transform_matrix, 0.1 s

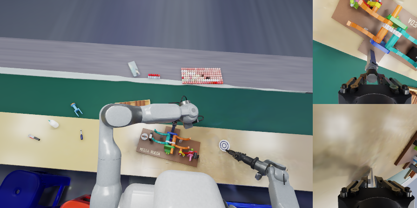R 357 -446 37, 51 64 -58, -27 76 60, 19. L 475 -66 210, 19 8 -98, -39 92 0, 26. Camera 69 37 1256, 44 2 -90, 8 -100 1
right matrix: -0.816 -0.271 0.510 0.357 0.148 0.755 0.639 -0.446 -0.558 0.597 -0.576 0.037; gripper: 0.019
left matrix: -0.900 -0.394 0.188 0.475 -0.386 0.919 0.078 -0.066 -0.204 -0.002 -0.979 0.210; gripper: 0.026

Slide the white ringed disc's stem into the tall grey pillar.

right matrix: -0.819 -0.273 0.504 0.360 0.144 0.753 0.642 -0.441 -0.555 0.598 -0.578 0.035; gripper: 0.020
left matrix: -0.900 -0.393 0.187 0.475 -0.386 0.919 0.079 -0.066 -0.203 -0.001 -0.979 0.210; gripper: 0.000
